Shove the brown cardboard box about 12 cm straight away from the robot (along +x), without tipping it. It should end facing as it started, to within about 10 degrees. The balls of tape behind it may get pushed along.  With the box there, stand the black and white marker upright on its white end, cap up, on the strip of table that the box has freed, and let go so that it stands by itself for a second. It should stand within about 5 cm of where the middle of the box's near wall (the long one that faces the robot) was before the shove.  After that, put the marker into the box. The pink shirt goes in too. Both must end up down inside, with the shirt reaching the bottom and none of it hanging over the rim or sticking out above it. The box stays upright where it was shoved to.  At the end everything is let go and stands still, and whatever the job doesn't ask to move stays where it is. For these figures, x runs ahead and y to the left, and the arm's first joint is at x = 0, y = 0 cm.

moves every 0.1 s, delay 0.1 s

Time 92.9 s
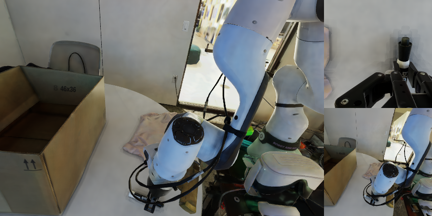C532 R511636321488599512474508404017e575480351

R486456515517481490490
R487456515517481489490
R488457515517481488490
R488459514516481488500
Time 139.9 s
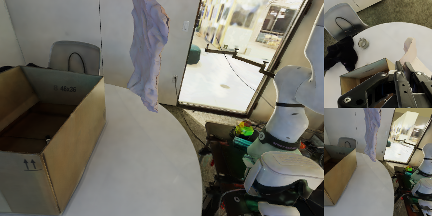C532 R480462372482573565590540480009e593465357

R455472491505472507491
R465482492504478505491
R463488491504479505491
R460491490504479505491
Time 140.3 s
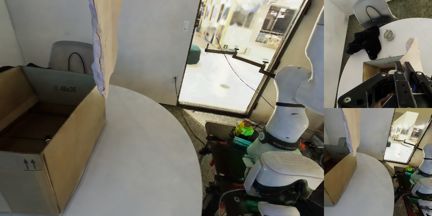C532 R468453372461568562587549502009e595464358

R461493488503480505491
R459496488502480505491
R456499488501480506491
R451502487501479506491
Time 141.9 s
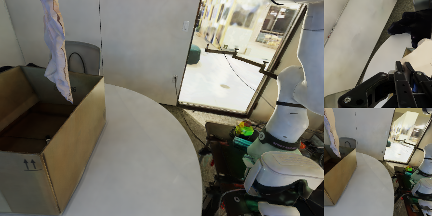C532 R427467371430556544571558540009e583471364

R496537489498501493491
R501540489498503491492
R503546489498505490492
R503537489498504492492
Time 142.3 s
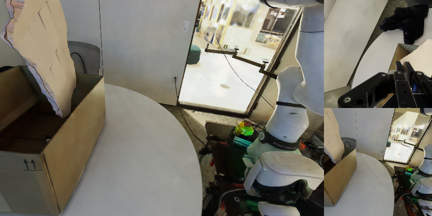C532 R425478371435561546576553538009e580473364

R502538489498504492492
R503540491498505492492
R503545492498505491492
R502536491498504493492
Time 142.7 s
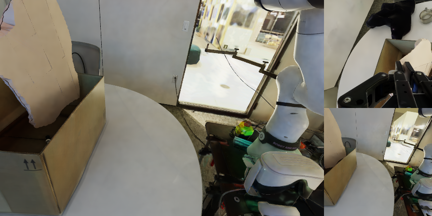C532 R426490371443566549582546533009e578475362

R501538490498504493492
R501540490497504492492
R501545490497505491492
R499536489497503493492
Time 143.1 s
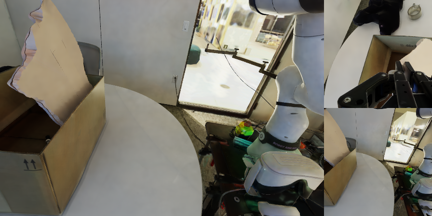C532 R427503371451570552587540528009e575478361

R496537488496503494492
R494539487494502495492
R493544487493503494492
R494536487493502495492
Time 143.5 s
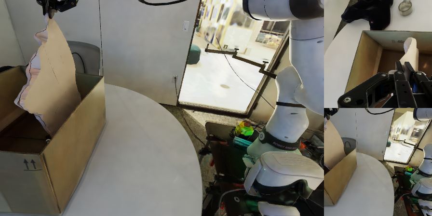C532 R427514372458573553591535524009e572482361

R492538487492501496492
R490540486490501497492
R489546485488500497492
R489537486490500498492
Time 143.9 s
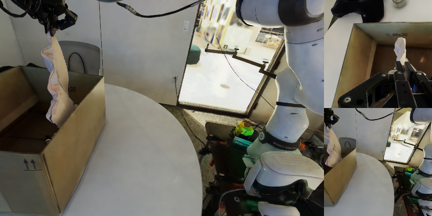C532 R426525372462577551593532520009e568486361

R486540487489499499492
R484545485488499499492
R482549485487498499492
R484538485489498500492
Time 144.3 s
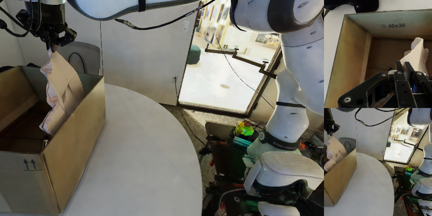C532 R424537372465581547594531517009e565490362

R484539485489498500492
R485540483489499500492
R485545482488499500492
R487538482489499500492
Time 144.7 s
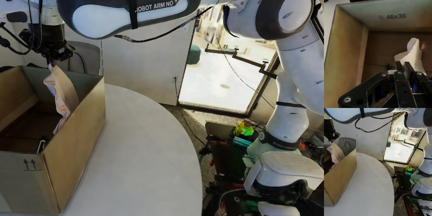C532 R421548373466583544594531515009e562494363

R489546480489499499492
R491555477488499498492
R489557478489498499492
R490542482491498500492
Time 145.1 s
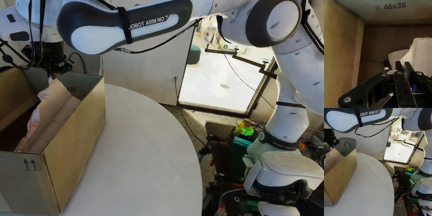C532 R419560372467586540595530513009e559499364

R490540484492498501492
R491539485492499501492
R491544484492499501492
R493536485493499500492
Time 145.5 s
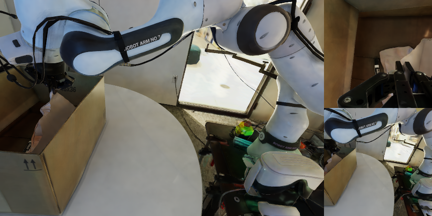C532 R418573372468587537595530512009e557504365

R493539485493499500492
R492540486493499500492
R491541486493499501492
R490536486494499501492
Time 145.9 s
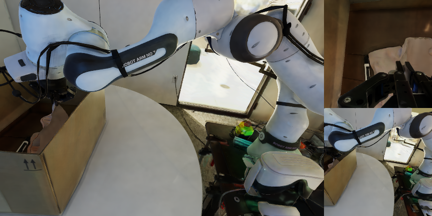C532 R418585371469588536595528511009e555509365

R490533487494499501492
R490527487494499501492
R490522487495499502492
R491519487495499502492
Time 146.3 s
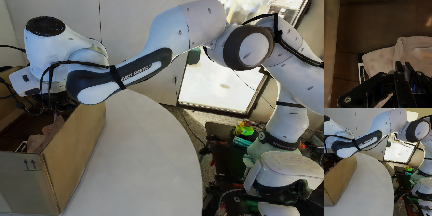C532 R417594371470589534595528511009e553514365

R492516488495499502492
R492513488495499501492
R492512488495499501492
R493511488495499501492
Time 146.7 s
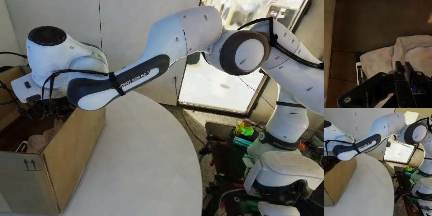C532 R416599371470589534595528510009e553518365

R493512487496499501492
R494511487496499501492
R494508487496499501492
R494506486496499501492
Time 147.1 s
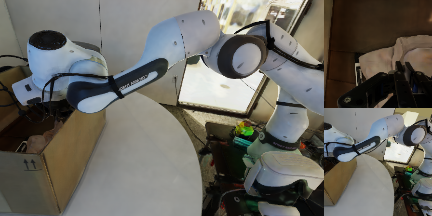C532 R416601372470589534595528510009e552520365

R494504486496499501492
R495504486496499501492
R496505486496499501492
R496505486496499501492
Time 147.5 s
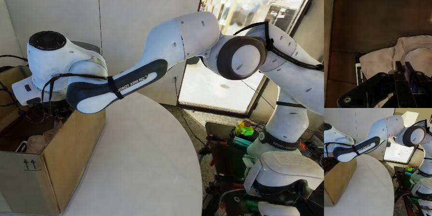C532 R416601371470589533595529510009e552521365

R496504487497498501492
R497503491
R498503495
R499502499
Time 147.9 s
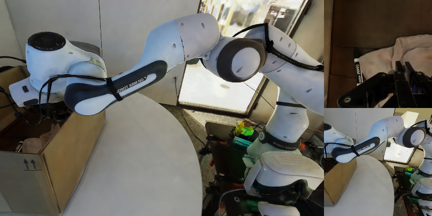C532 R415602368469590531595530509009e552522364

hold
hold
hold
hold
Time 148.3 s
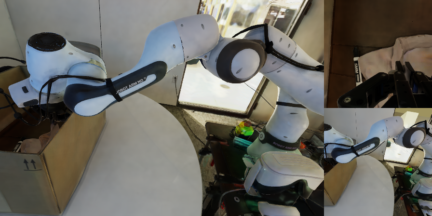C532 R414602368469590530595530510009e552522364

R501500501500500500522
R501500501500500500522
R501500501500500500522
R501500501500500500513
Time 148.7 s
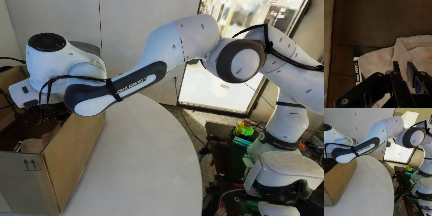C532 R414603368468590530595530510021e552522364

R501498501500500500505
R501497501
R501497501
R501497501
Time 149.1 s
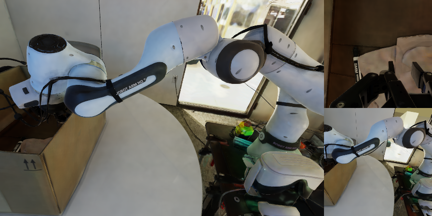C532 R414603368468590530595530510031e552522364

R502497500
R502497500
R502497500
R502498500
R503483500
R504468500
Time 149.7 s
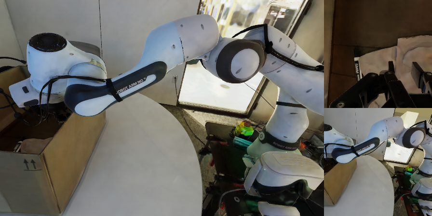C532 R414602368468590530595530510031e552521364

R506449500
R510437499499501498500
R516432498497501497512
R521431496495501496512
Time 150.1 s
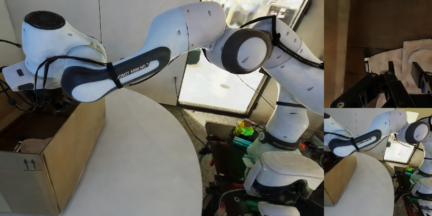C532 R413588368465589530594533511032e554514365

R525433496493500496525
R528436496492500496516
R530438495491500496531
R531439495491500495524
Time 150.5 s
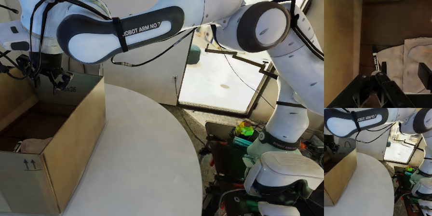C532 R417566367465591524594534508054e558501367

R531443494491500495529
R528447494491500496521
R521467496494500497512
R515485498496500497500
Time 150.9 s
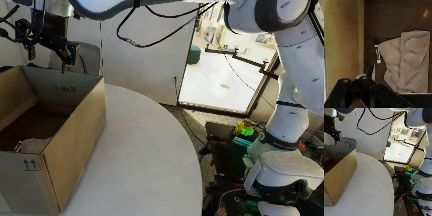C532 R423547366466593516594533506085e564490369

R510500498498500496500
R507507498498500496500
R505507499499500497500
R503505499
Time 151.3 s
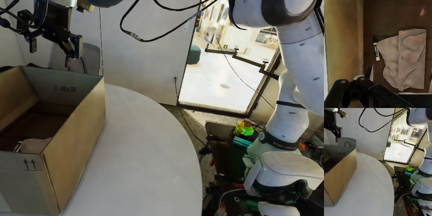C532 R425544365467593515594533505087e566487369

R502502500
hold
hold
hold
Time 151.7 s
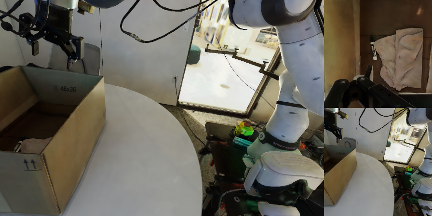C532 R426545365469594514595531505087e567487370

R498499500
R498499500
R498499499
R498499500
hold
R498501500
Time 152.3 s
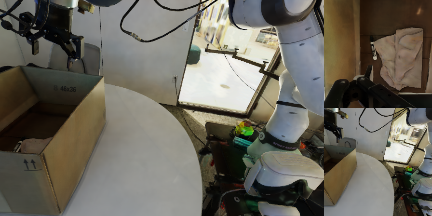C532 R426545365469594514595531505087e566487370

R498502499
R498502499
R498502499
hold
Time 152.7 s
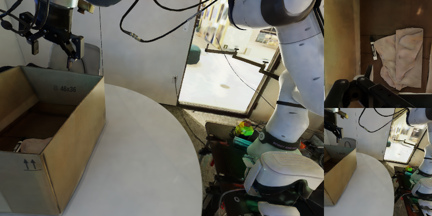C532 R426545365469594514595531505087e566488370

hold
hold
hold
hold
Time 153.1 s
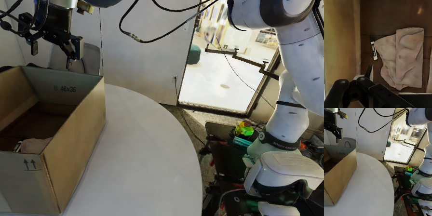C532 R426545365469594514595531505087e566488370

hold
hold
hold
hold
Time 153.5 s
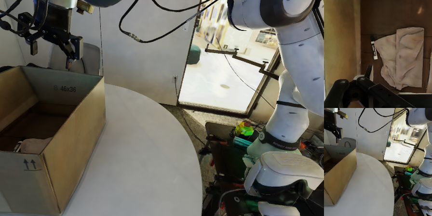C532 R426545365469594514595531505087e566488369

hold
hold
hold
hold
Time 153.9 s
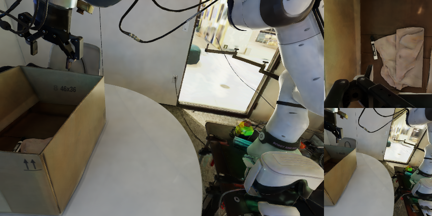C532 R426545365469594514595531505087e566488369

hold
hold
hold
hold
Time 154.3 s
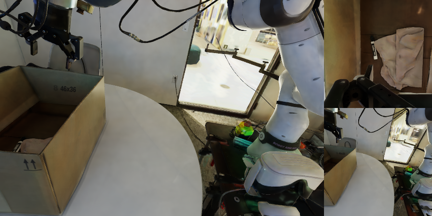C532 R426545365469594514595531505087e566488369

done
